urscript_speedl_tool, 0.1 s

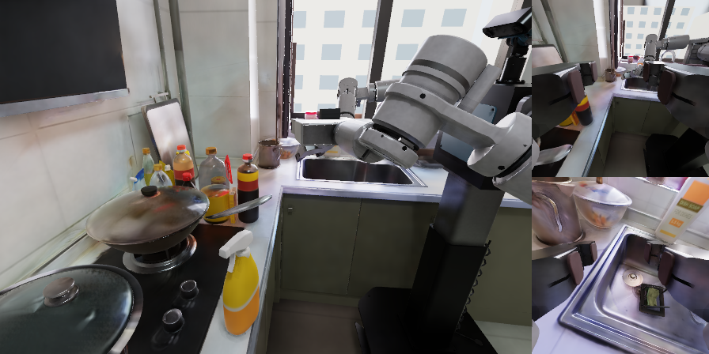R 234 462 1406, -3 50 87, 97 -17 14, 101. L 140 147 736, -1 14 99, 100 1 1, 100. Camera 767, 0 38 92, 100 0 0

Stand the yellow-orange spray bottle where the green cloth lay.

speedl(in_tool([0.036, 0.239, -0.022, -0.18, -0.14, -0.16]), a=5) # right
rq_move(1) # right
speedl(in_tool([0.000, 0.000, 0.000, 0.00, 0.00, 0.00]), a=5) # left
rq_move(1) # left
